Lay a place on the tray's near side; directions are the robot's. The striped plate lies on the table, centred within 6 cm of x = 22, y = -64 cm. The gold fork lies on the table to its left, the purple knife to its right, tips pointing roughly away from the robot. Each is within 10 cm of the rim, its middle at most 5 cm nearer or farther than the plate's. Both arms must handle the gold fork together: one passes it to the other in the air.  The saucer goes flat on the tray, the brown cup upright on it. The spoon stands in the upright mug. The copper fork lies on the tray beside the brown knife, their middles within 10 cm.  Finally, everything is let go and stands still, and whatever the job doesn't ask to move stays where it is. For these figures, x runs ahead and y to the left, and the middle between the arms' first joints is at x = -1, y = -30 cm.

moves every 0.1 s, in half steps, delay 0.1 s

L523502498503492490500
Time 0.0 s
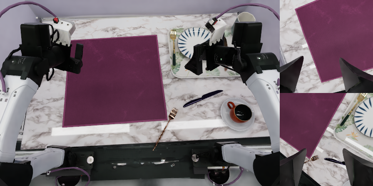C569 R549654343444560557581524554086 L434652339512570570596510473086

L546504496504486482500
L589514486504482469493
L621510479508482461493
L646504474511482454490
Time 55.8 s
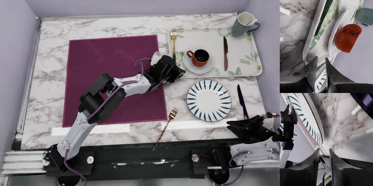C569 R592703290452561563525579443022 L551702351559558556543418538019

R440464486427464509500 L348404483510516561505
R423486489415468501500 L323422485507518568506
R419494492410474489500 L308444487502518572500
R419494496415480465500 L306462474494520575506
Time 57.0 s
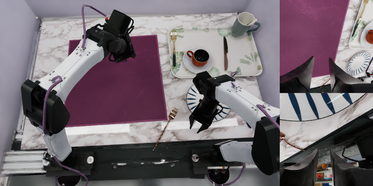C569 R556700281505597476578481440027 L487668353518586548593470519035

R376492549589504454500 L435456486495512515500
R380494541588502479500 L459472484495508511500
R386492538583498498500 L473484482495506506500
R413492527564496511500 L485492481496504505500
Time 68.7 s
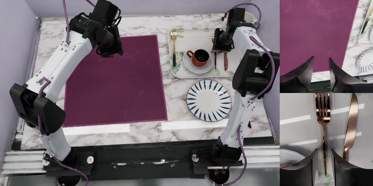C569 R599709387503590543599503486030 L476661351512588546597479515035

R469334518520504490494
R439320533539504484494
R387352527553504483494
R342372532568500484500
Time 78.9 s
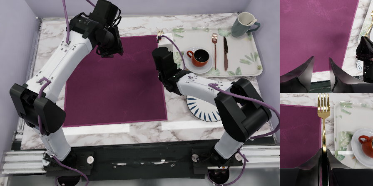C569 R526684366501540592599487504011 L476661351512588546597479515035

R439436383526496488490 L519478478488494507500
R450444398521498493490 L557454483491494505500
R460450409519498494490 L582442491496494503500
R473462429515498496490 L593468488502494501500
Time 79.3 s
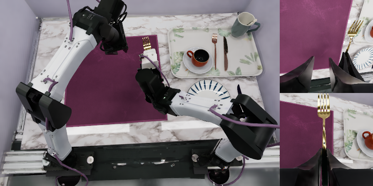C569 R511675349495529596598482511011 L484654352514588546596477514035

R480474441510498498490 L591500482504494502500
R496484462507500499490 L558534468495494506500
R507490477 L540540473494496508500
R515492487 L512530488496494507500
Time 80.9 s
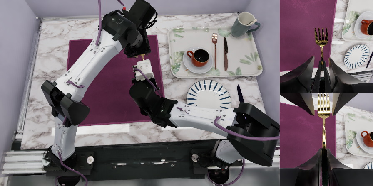C569 R507670340493522597597480511011 L501656347514587546597478513035

L496496498
L498494499
L498492499
L501492498
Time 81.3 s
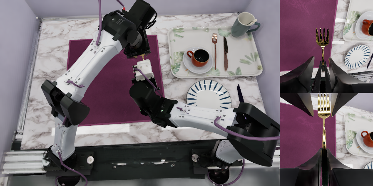C569 R507670340493522597597480511011 L501657347513588546597479514035

L501492498
L514506513513498495500
L528520529524496492500
L523544516520496496500
L524554501513498502500
L524538496508500502500
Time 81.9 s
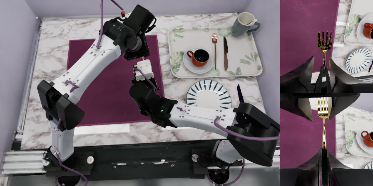C569 R507670340493522597597480511011 L500662348512586550597478514035

L521518499507500499500
L515498505506500496500
L511494505506500496500
L508496502
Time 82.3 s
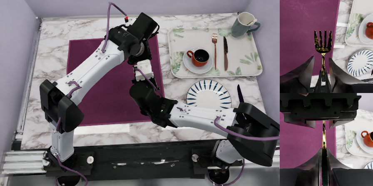C569 R507670340493522597597480511011 L502666348511585552597479514035

L507498499
L505500498
L504502495
L504502495
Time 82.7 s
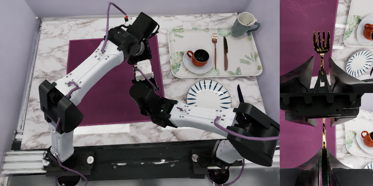C569 R507670340493522597597480511011 L503665348512584553597478513035

L502502496
hold
hold
hold
L498500499499500502465
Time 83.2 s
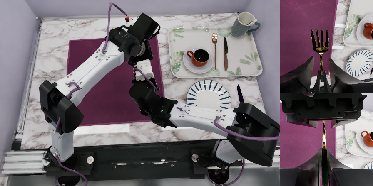C569 R507670340493522597597480511011 L503665348512584553597478513035

L498500499499500502465
L498500499499500502478
hold
hold
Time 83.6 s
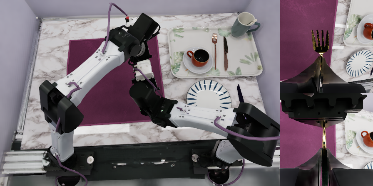C569 R507670340493523597597480511011 L503665348512584553597478513005

hold
hold
hold
hold
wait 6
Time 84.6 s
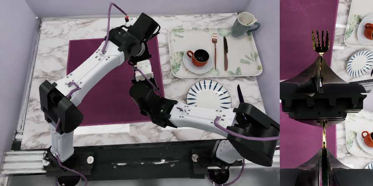C569 R507670340493522597597481512011 L503665348511584553597479513005

R502502501499500497524
R502502501499500497524 L504502502
R502502501499500497522 L504502502
L504506502
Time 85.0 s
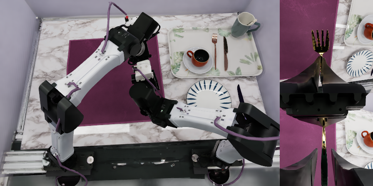C569 R507670340493523597597480512033 L503664347511584553597479514005

R514496476497506496500 L504510502
R526496451495510491500 L504510502
R539482412492508489500 L504510502
R545464386489506490500 L504510502
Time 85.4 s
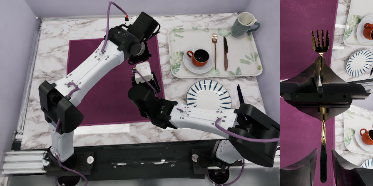C569 R508672336494526596596476512034 L503664347511584553597478513005

R589468410478510491505 L504510502
R631482446466514488505 L502510501
R662492483460520491509 L519524489493502496496
R668498498455518496506 L536536476489504495496
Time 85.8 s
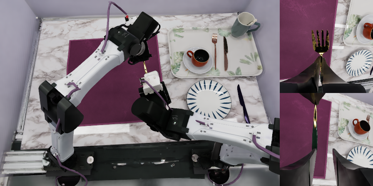C569 R519666324497535593595473513038 L503664347512584553597478513005

R657502497455512505508 L561562452480508495496
R646508493454506508505 L583580431474510494496
R639510494457500515508 L597594416467512495496
R635512497460496518505 L600602409464512496496
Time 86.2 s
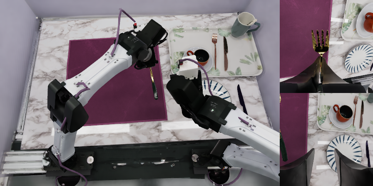C569 R547664326507551585598481503047 L512672341516588546597477510005

R629508501469496523508 L598600410463510498496
R621504503476496526505 L596592413465510499496
R601500507483496525506 L595576428472508498496
R588492512490498524500 L591568437477508498496
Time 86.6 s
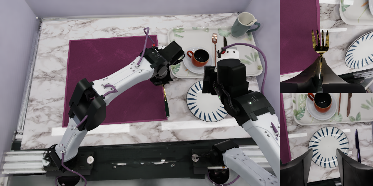C569 R574665326512565575599492492056 L527690328518594528598480506005

R568482515499500520500 L569564458484504497496
R557474519505504513500 L548566475490502497496
R529474519507498508500 L520556486493498501496
R507474517507494504500 L509546495497498501496
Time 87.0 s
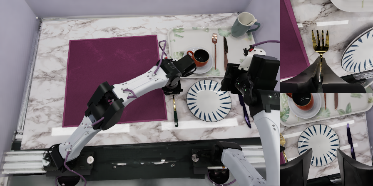C569 R590667325514570570598499482058 L537702321519596520598480503005

R492476516508490502500 L504526497
R492474516508492502500 L500516496
R494476517508494502500 L496510494
R496476518508496502500 L495508493
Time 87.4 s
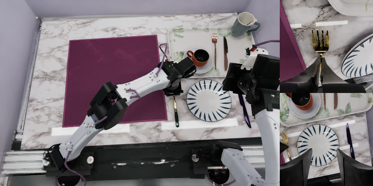C569 R590667325512570570599501483058 L539706322520596520598479504005

R497478516508496502500 L493508492
R499486511506498501500 L493508492496498505496
R499492506 L493506492
R499494506 L493506492
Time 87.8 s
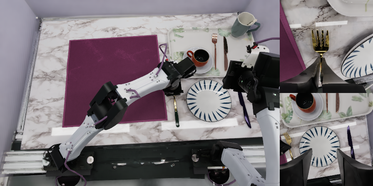C569 R589665327509569572599502485058 L539706322520596520598479504005

R500494504 L495504493
R502494505 L495502493
R503496504 L495502496
R503496504
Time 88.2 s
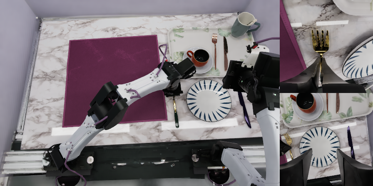C569 R589664327509568572599502485058 L538707321518596519598480505005

hold
hold
hold
L504498502
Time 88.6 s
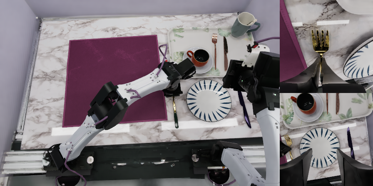C569 R589664328509568573599502485058 L538707320518597518598481505005

L504498502
L504498502
L504496502
L504496502
L504496502501500498526
L504496502501500498526
L504496502501500498523
L503496504
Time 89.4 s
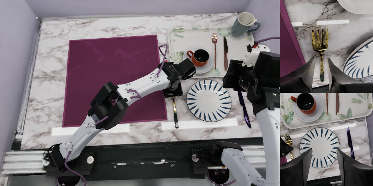C569 R589664328509567573599502485058 L538707320518597518598481505029

L490476493499500502500
L478456485497500505500
L472420484503506504500
L471380486510512498500
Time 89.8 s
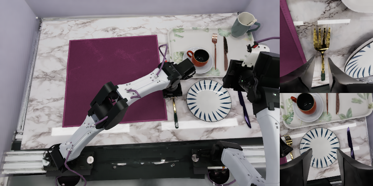C569 R589664328509567573599502485058 L537707319516597517598483505030

L453346501529532492507
L431324513544550488507
L394334517554562495514
L376354531563566499510
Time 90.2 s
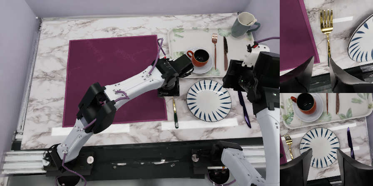C569 R589664328510567573599502485058 L529691316519596520598482490038

L370386534561560508514
L369408536558552513508
L388424534552542512510
L402434528546536511505
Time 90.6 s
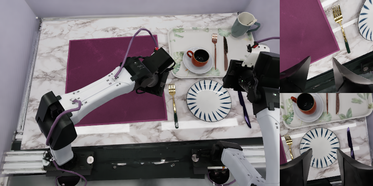C569 R589664328510567573599502485058 L509675317526590535591489461053

L426444519536526509506
L438454517529516505500
L459470516521508502500
L471482515517504502500
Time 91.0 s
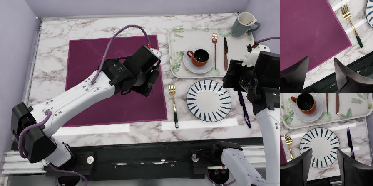C569 R589664328510567573599502485058 L499668318528586543586497448059

L481488515513502502500
L486488515513500500500
L487490514512498499500
L487490514512498499500
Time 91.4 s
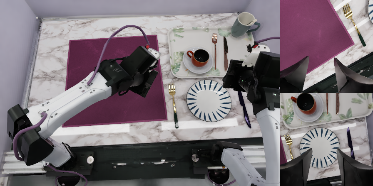C569 R589664328510567573599502485058 L497668318528585544585499447059

L489488513510498498500
L493486510508498497500
L496490507
hold
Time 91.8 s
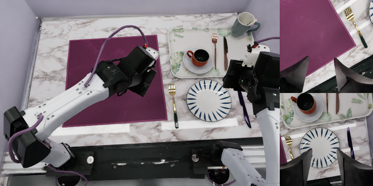C569 R589664328510567573599502485058 L496666320529583548585501447059

L500504500
L501506498
L502506496
L501506498
L501506498
L501504498
L501504498
L501504498
L501504498
L501504498
L501504498
L501504498
L501504498
L501504498
L501504498
L501504498
L501504498
hold
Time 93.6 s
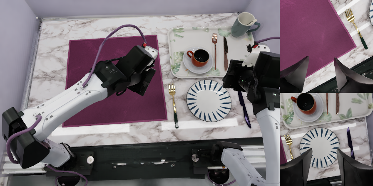C569 R589664328510567573599502485058 L495666320529582549585501448059

hold
hold
hold
hold
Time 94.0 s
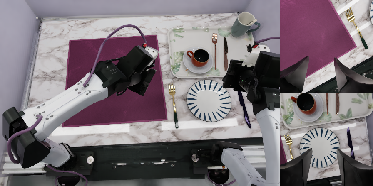C569 R589664328510567573599502485058 L495667320528582549585502448059

done
